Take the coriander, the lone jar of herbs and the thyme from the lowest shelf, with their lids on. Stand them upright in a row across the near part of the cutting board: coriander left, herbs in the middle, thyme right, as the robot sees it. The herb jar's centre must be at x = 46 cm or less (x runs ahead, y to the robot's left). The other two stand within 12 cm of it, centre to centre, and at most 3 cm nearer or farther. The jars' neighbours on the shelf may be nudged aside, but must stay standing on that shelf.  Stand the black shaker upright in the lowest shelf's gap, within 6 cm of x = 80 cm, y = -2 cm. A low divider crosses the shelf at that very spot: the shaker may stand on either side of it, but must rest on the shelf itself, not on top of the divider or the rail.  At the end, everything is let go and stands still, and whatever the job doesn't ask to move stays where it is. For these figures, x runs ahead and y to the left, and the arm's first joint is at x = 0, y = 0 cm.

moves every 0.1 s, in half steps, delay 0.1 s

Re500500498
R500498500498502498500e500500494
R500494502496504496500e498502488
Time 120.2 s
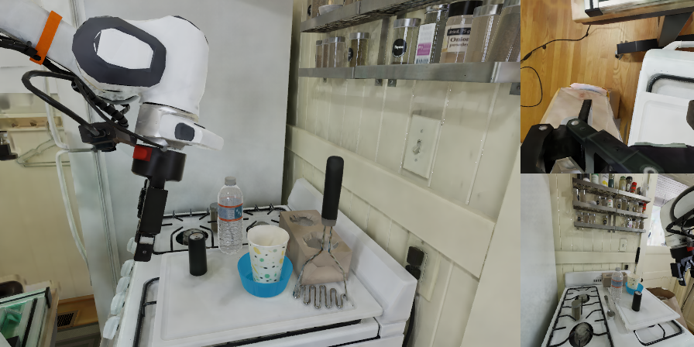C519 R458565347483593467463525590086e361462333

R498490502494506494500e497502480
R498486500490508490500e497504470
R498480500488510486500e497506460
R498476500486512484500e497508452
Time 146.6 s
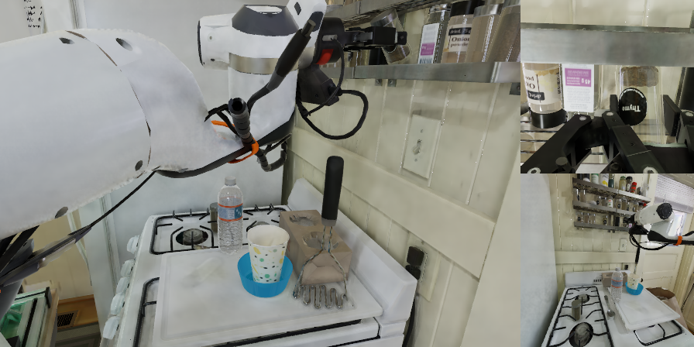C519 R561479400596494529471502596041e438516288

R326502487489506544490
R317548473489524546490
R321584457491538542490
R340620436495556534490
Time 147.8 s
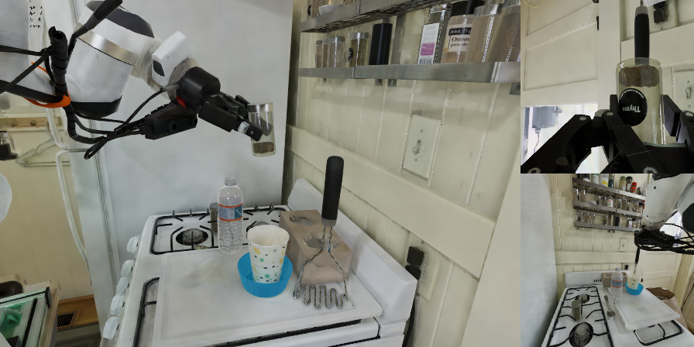C519 R503524378582546465540498592041e413487287

R406642440502550508490
R423654450502540506490
R435660458502532504490
R451666469500520500490
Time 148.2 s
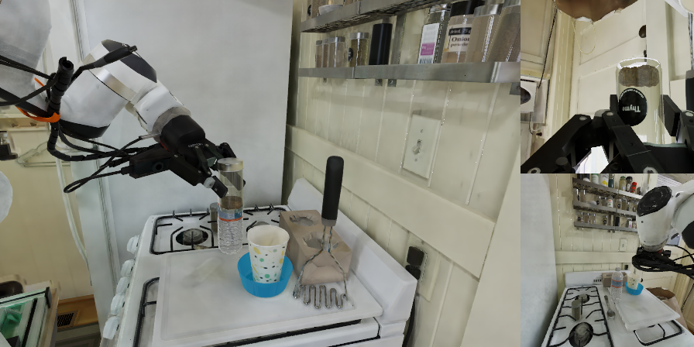C519 R490549370568551448560500580041e415481295

R462672483502508500490
R472670495502500498490e548488567
R484664500500494494490
R488636506500492492490
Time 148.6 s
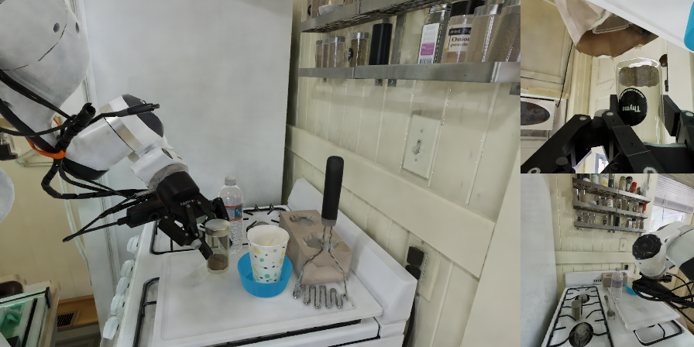C519 R485577366563554444566502575041e421480304

R490610510500490492490
R492570514502490492490
R492544516502492494490
R492530518502492496490
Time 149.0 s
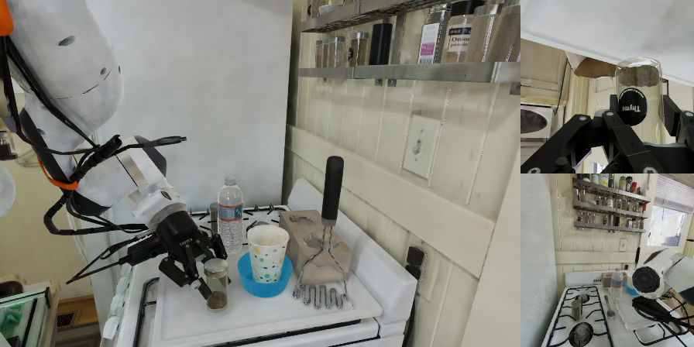C519 R485594365565552444564502576041e428480314

R490524518504494496490e526518507
R491516520504494498490e522518499
R491510520504494498490
R489506522504494500490
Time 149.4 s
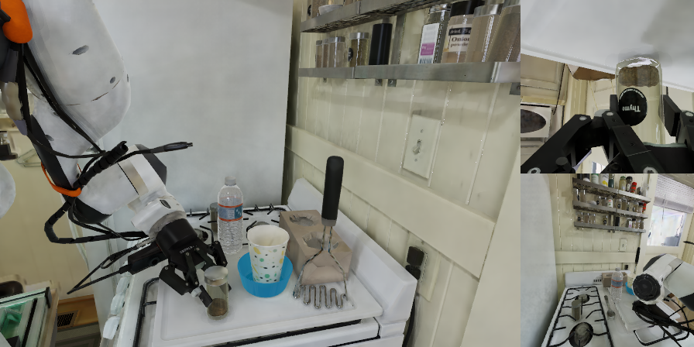C519 R485597364566551444564502577041e430480316

R489506522504494500490
R489506522504494500490
R489506522504496500490
R486506518
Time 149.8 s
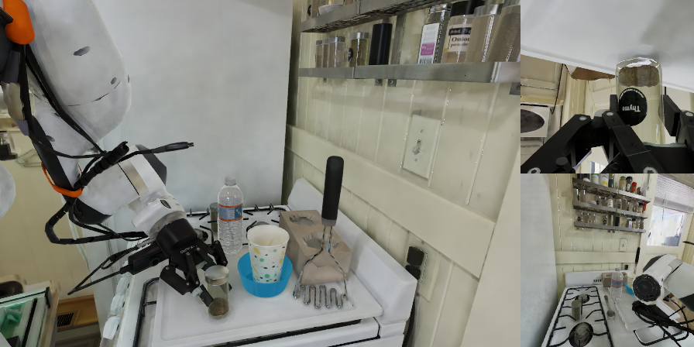C519 R485597365566551445563501577041e430480316

R488504510
R492502504
R494502498
R496500498
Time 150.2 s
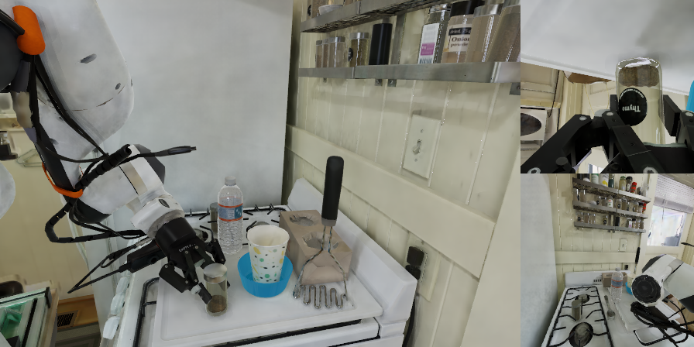C519 R484598367567552446562500578041e432482316

R496500498
R496500498
R496500498
R496500498
R498500498
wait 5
R500500498500500500517
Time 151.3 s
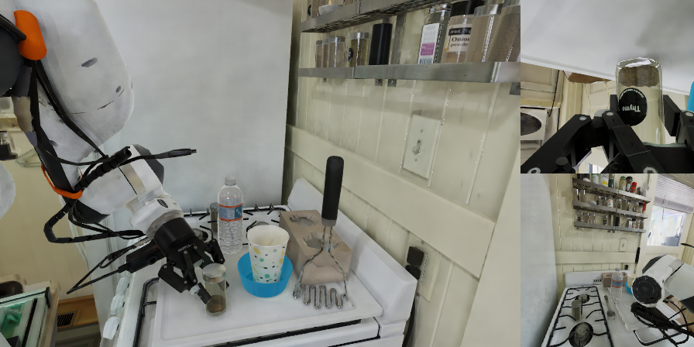C519 R484598367567551446562500578041e432482315

R500498498500500500517
R500498498500500500517
R500498500500500500512
R498486506
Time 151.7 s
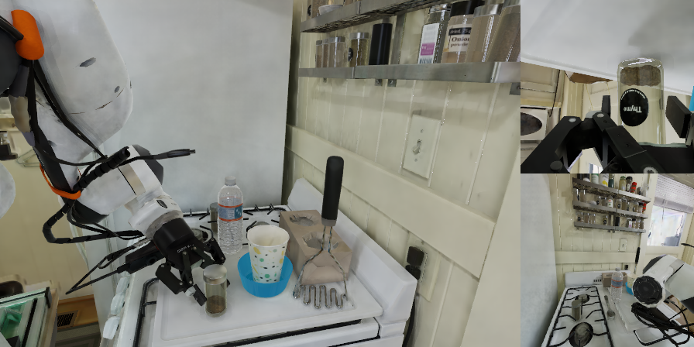C519 R484598367567551446563500578056e432482315

R494474510
R484438514
R474406517e459486459
R484364506496504502500e446490433
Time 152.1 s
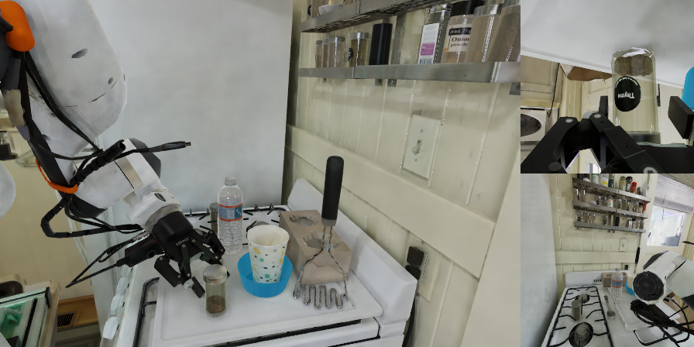C519 R483593369568552448562498578058e429481313

R496338498496506504500
R510326490496508506500
R518320486498510508500
R530322501500504510500
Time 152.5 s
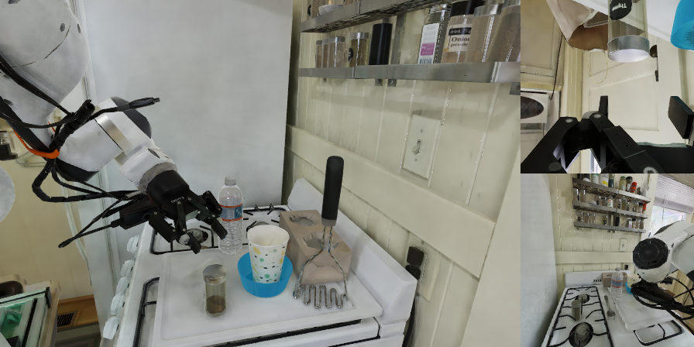C519 R482569370569548446563498577058e420478305

R536324517502498510500
R547334543502486512500
R556342559500476512500
R566352576498466510500
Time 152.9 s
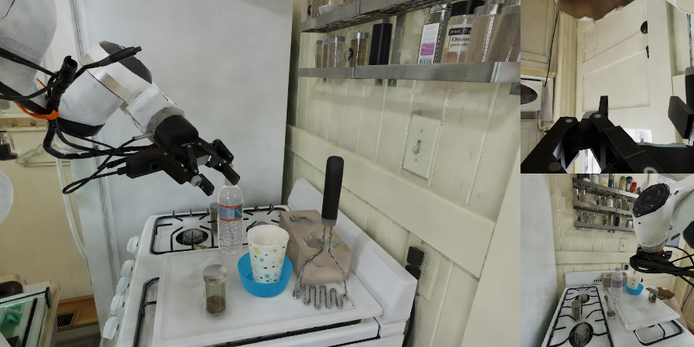C519 R489542374570549449560497580058e416480297

R574358592498458508500
R585368610498450506500
R589374620498446506500
R593378626496444504500
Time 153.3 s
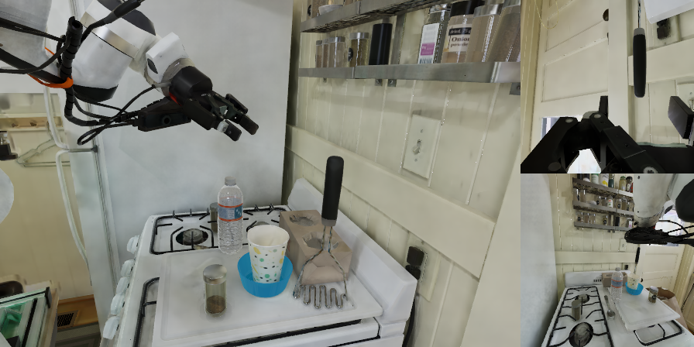C519 R498521388579550465542498591058e417482296

R595380627496442504500
R599384627496442504500
R601386627496442504500
R601388629496442504500
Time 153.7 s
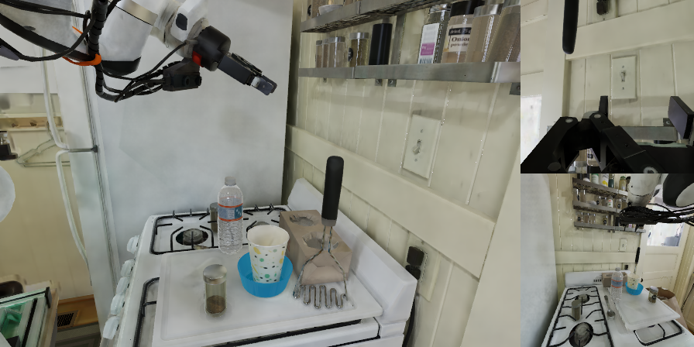C519 R510503407586550490513499599058e422484299

R603388629496442504500
R615394627496446504516
R627400621496450502516
R639428598496466502514
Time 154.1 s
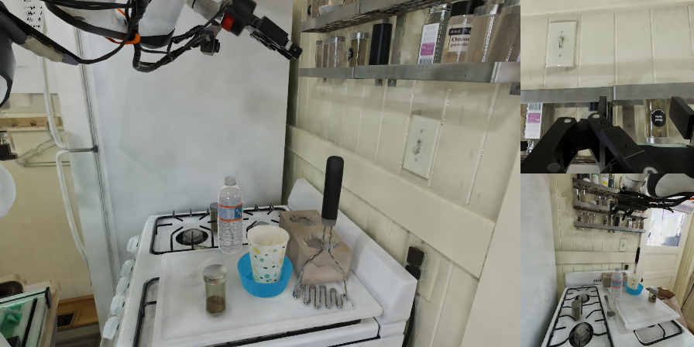C519 R523486425585550515484499599065e431487306

R644454578496480502505
R622476555496490502500
R595486539496496500500
R563492526
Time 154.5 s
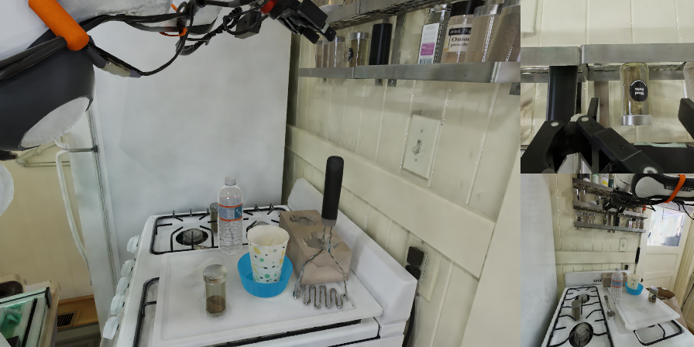C519 R540478435582551524473498596075e440489317

R540494515
R526498509
R522502507
R520504507
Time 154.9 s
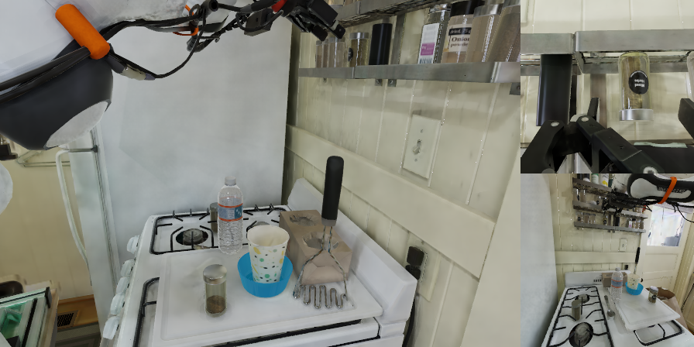C519 R544477437582551525472498596075e442490321

R520506507
R518506508
R512504506
R506500502
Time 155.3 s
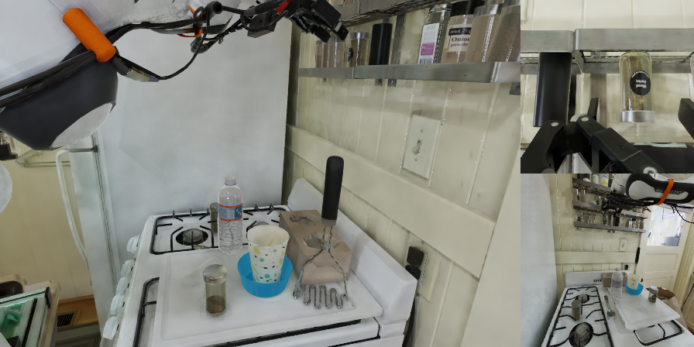C519 R546477438582551524472500596075e442490322

hold
hold
hold
hold
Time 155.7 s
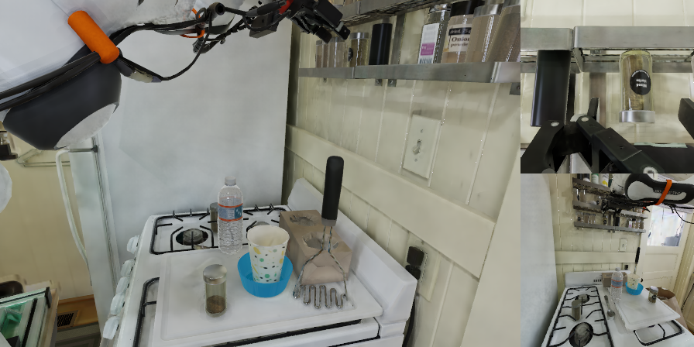C519 R547477438582551524472500596075e443490323

hold
R508508504500500500485
R518516510500500500485
R541532521500500500487
R557544530
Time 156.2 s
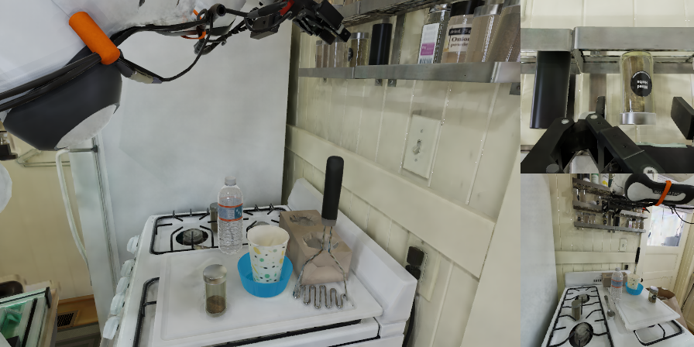C519 R548478438583551524472500596061e443491324

R563542532
R563534532
R555524529
R551516523
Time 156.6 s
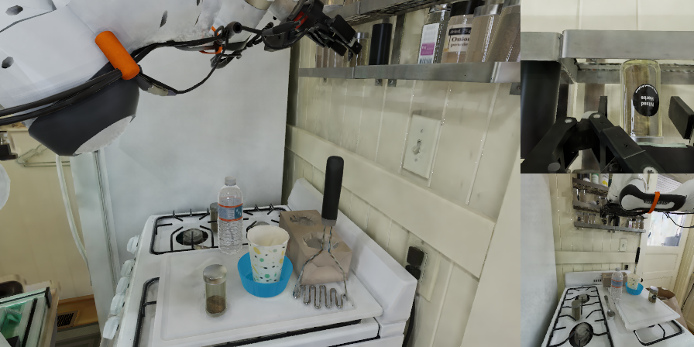C519 R556484441583551523473501596059e446493329

R534510517
R520508513
R510508510
R504508508
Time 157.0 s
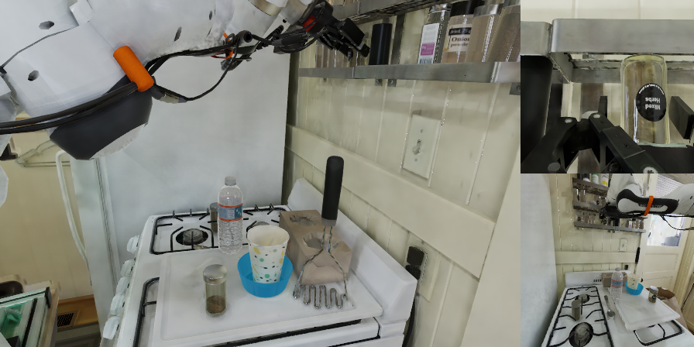C519 R561485443583551523473501596059e448495333

R504510508
R502510508
R502510508
R502508506
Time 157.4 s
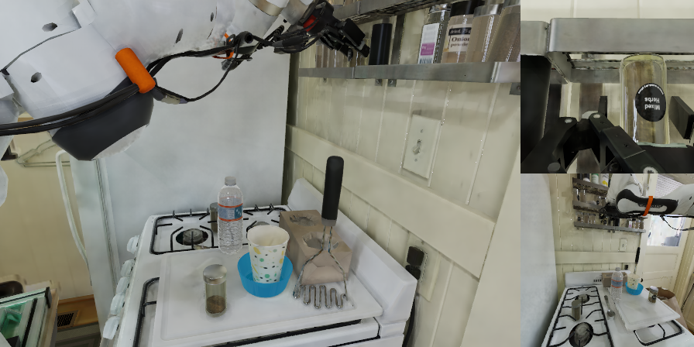C519 R561485443583551523473501596059e448495333

R502504504
hold
hold
hold
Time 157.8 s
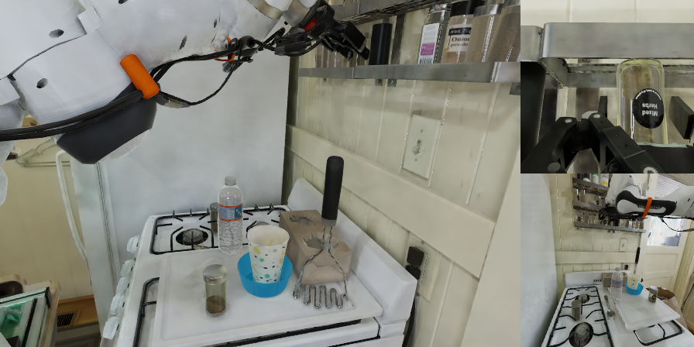C519 R562486444582551524472500596059e449496334

hold
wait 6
R498498498500500500460
R498498498500500500460
R498500498500500500460
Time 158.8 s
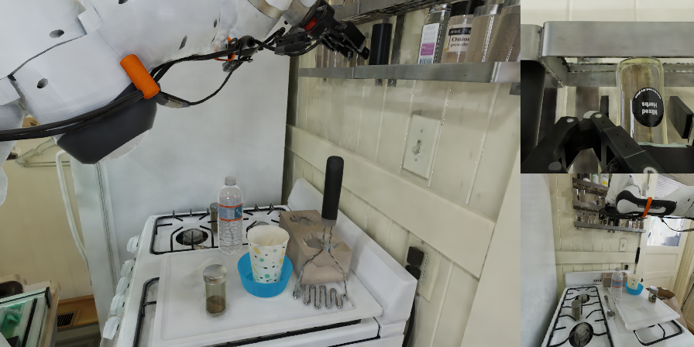C519 R562486444582551524472500596053e449496334

R500500498500500500460
R500500498500500500460
R500500498500500500460
R500500498500500500460
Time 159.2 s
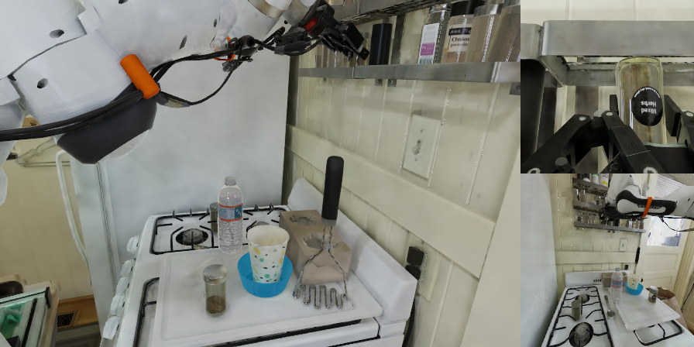C519 R562486444582551524472500596042e449496334

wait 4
R492492496500500496490
R484484494502500490490
R476482495505500478490
R470484493511502466490
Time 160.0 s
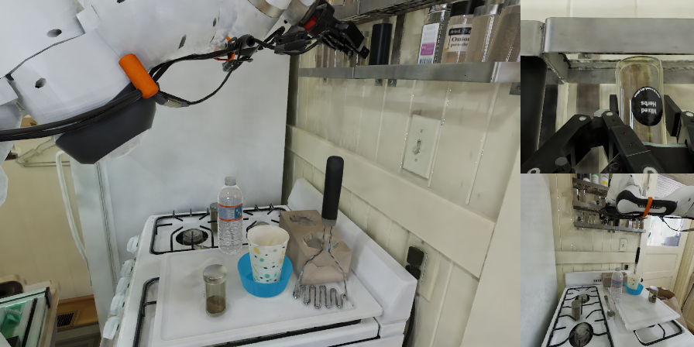C519 R561484444583549525471500596042e448496332

R466492491515502454490
R460500489517502448490
R458504489518500443490
R456508489518500443490
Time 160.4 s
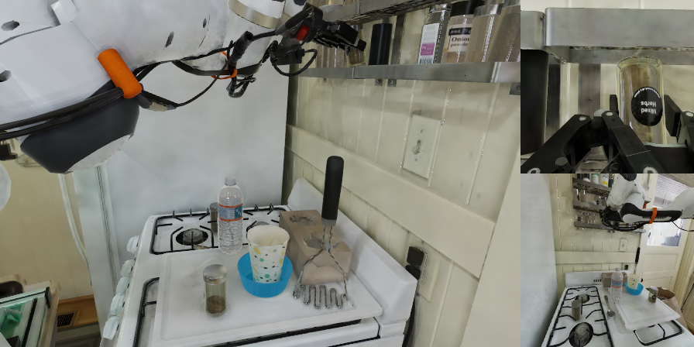C519 R559481443593526527472501596042e447496324

R456508491519500445490
R456504493521500445490
R452484493517498460490
R448466489513498474490e453450481
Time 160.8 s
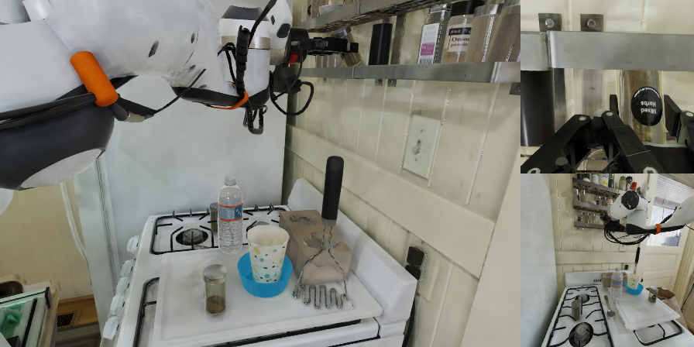C519 R554482442596497528472502596042e445496316

R437450482508500490490e439434482
R425438478504502498490
R395462473496502518490
R371494465491504538490
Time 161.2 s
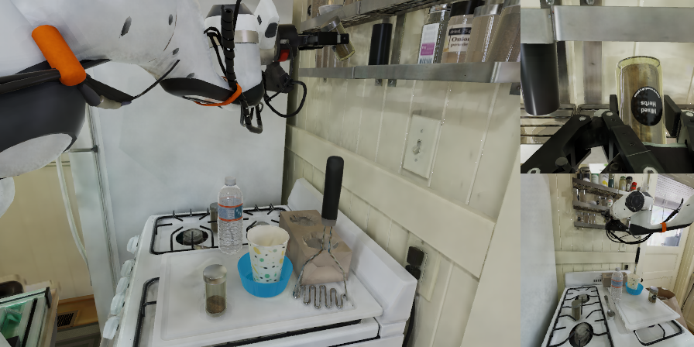C519 R547476440595491529471500596042e440492312

R351536448487512548490
R342564432485518550490
R356602416489532542490
R373626403495542534490
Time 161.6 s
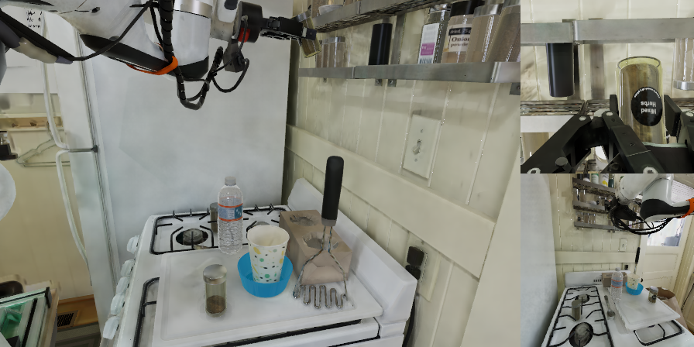C519 R526478433596515525475498597042e428485304

R387638393499550528490
R393640391503554524490
R395636389505556522490
R395630389507558520490
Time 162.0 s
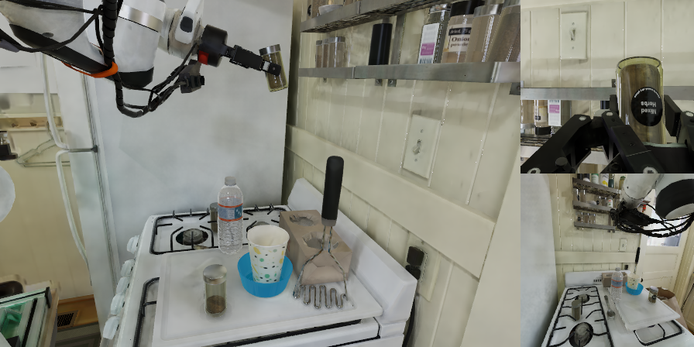C519 R509498419595531502498498600042e420481300

R395626391506556518490
R397626391504556516490
R403630397504552514490
R409634400504550514490
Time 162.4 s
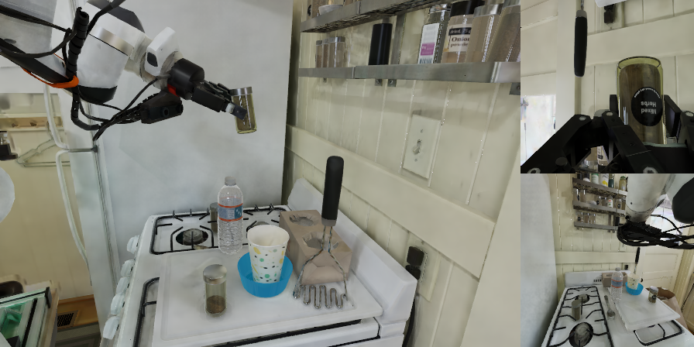C519 R494519404588543478525498597042e417479301

R418642410504544510490
R426650416502540510490
R440662430502532508490
R448670439502526506490
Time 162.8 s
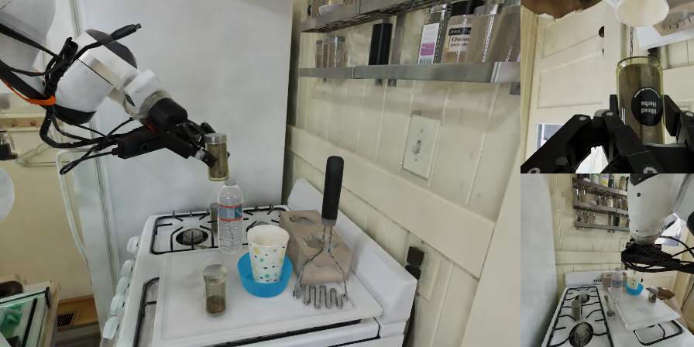C519 R482542392578550463543500590042e416477304

R463676461502516502490
R471680477502508500490
R484674488500502496490
R494666496500498492490
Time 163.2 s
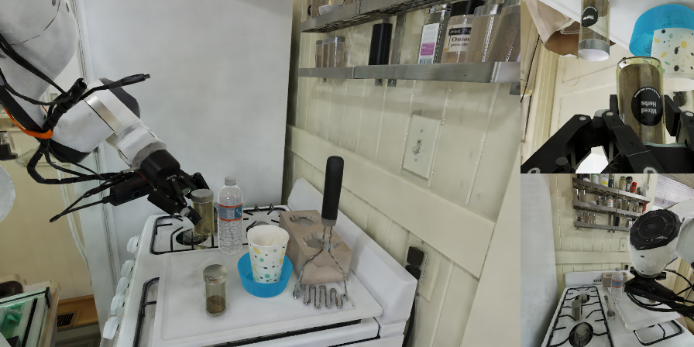C519 R476570386572555458550502587041e419475311

R500634498500496490490
R506602500500496488490
R508560502500498486490
R510536504500498488490
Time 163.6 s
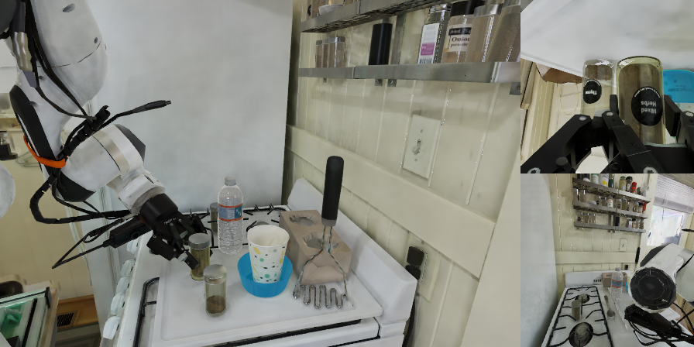C519 R474593384573555459548503588041e422472326

R510522508502500490490
R510518508502500492490
R508510508504500494490e512506518
R506506508e510506508
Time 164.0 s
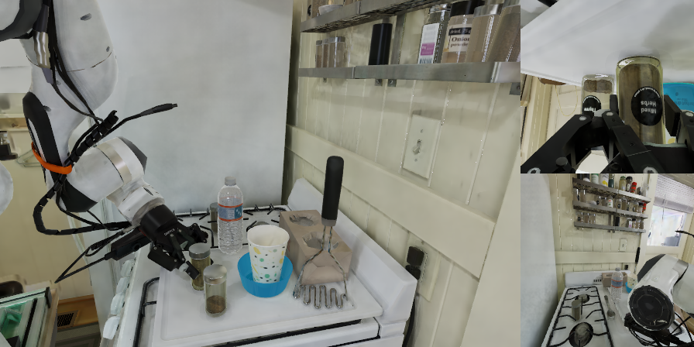C519 R475597384575552458547502588042e423471334

R504502506
R502502504
R500502504
R500502504
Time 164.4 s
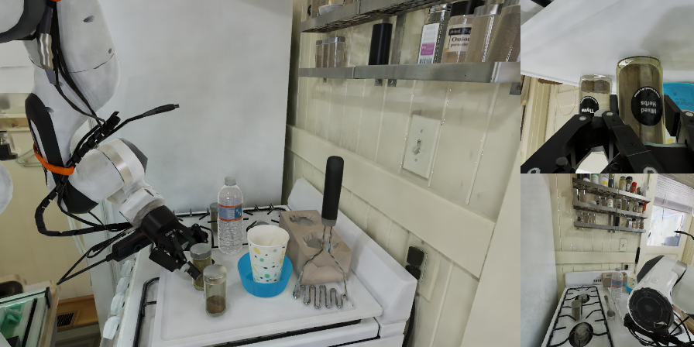C519 R475598385575551459547502588042e423471335

R500502504
R498502504
hold
hold
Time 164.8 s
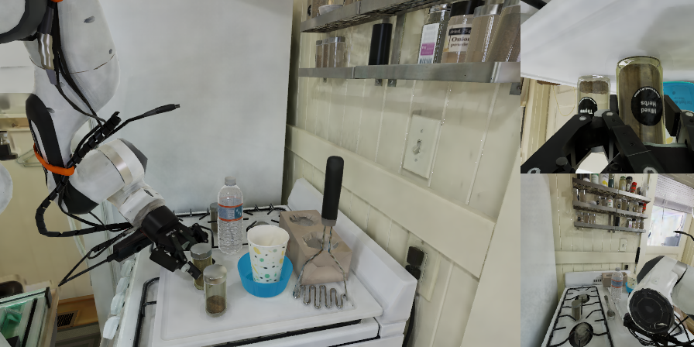C519 R475598385576551459547500588042e423471335

hold
hold
hold
R500500500500502502517
R500498500500500502517
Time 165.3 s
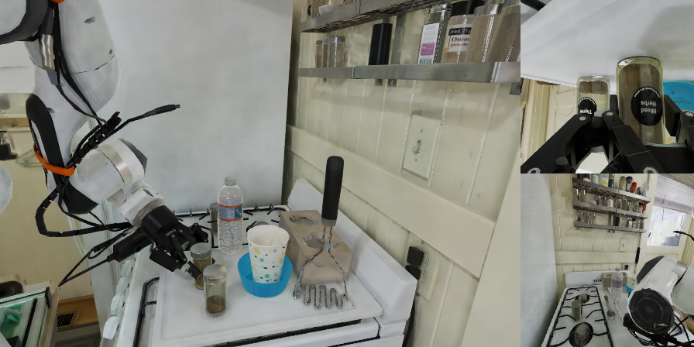C519 R475598385576551459547500588042e423471335

R500498500500500502517
R500498498498500500512
R496484498
R492472500
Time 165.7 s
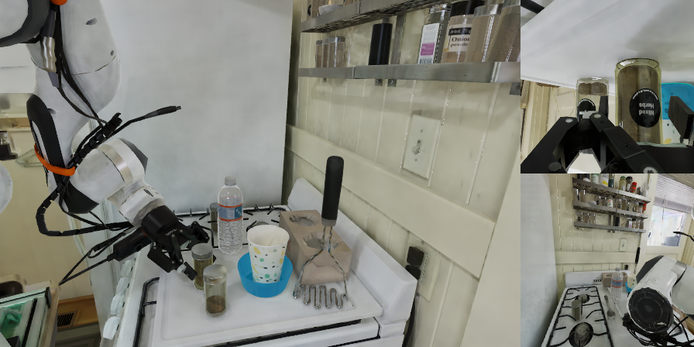C519 R475598386575552460547499588058e423472335

R482436506
R470406505e468492427
R476370495496506504500e471504389
R486346486496508506500
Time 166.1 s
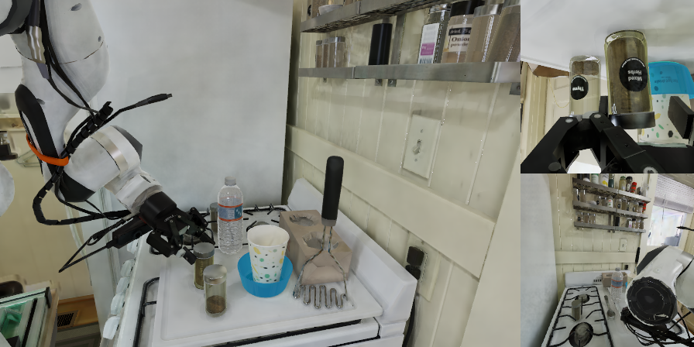C519 R474587389577550461547497588058e421471329

R499334480496510508500
R509330480498512512500
R518330498500506512500
R524334515498500512500
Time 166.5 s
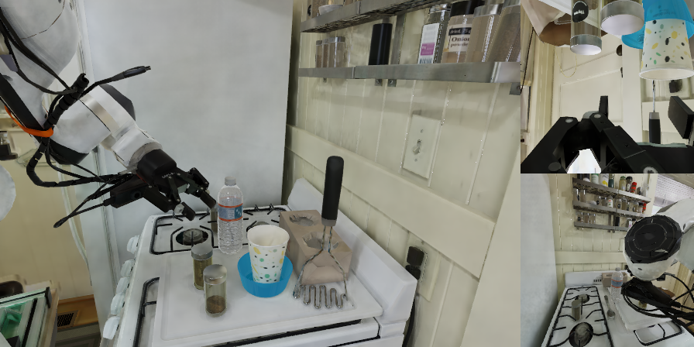C519 R476561389577548457550497586058e418473314

R533344543498490512500
R540354565496482510500
R546364589494474508500
R553370607492468504500
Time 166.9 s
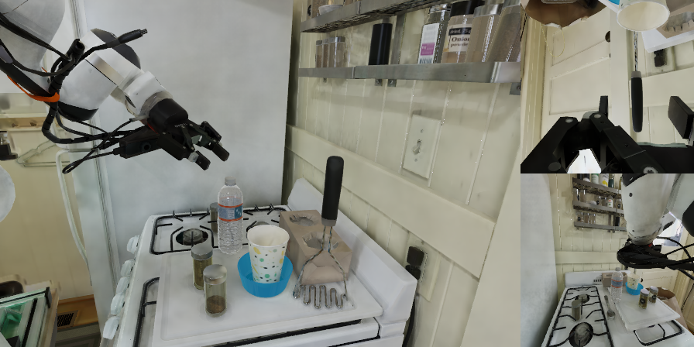C519 R483537395577552462546496588058e418477306

R560380630492462502500
R566386642492458500500
R570392650492456498500e516480570
R574394654490456498500e518480576
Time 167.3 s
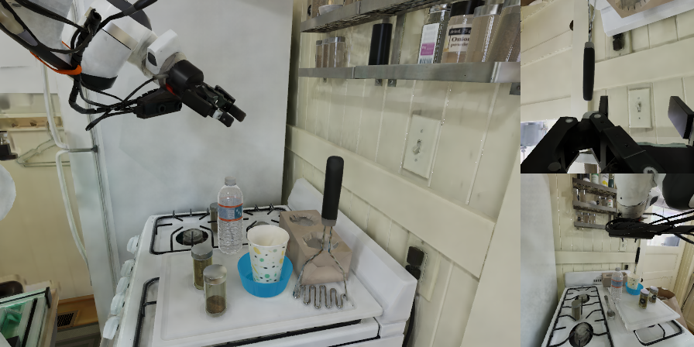C519 R492520411581553477530496595058e421477309

R572394656490456496500
R572392658492456496500
R570386658492454496500
R570382658492454494500
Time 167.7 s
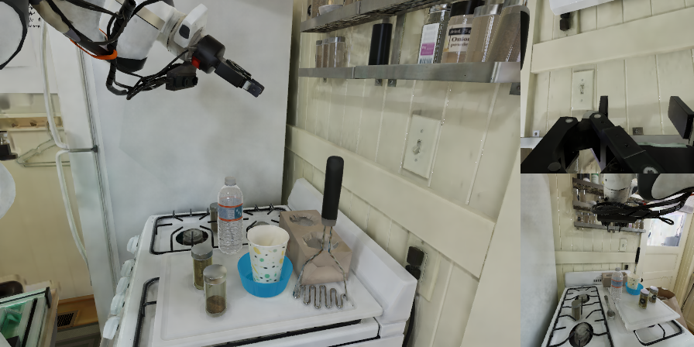C519 R504506432584554495508497600058e426477318

R570378658494454492500
R568374658494456492500
R578376652494460492516
R588378646494462492516
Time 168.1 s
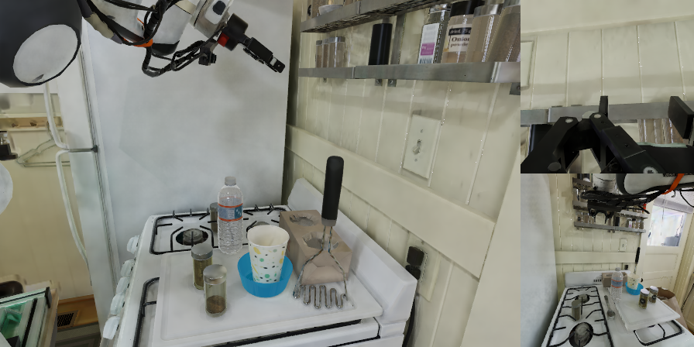C519 R516493453583554513486497599059e432478330

R599396617496472492514
R604414591498482492505
R584434566500488494500
R561446550500490494500
